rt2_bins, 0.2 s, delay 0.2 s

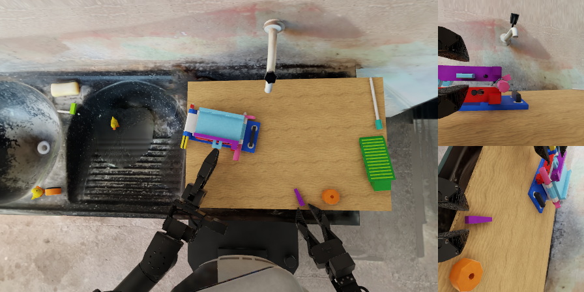R 188 -192 49, 79 29 -54, 36 -93 2, 28. L 356 75 102, 90 -44 0, 0 0 -100, 35. Camera 281 -5 890, 12 9 -99, 1 -100 -9

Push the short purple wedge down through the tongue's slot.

0 128 128 128 128 128 128 184 128 128 128 128 128 128 155
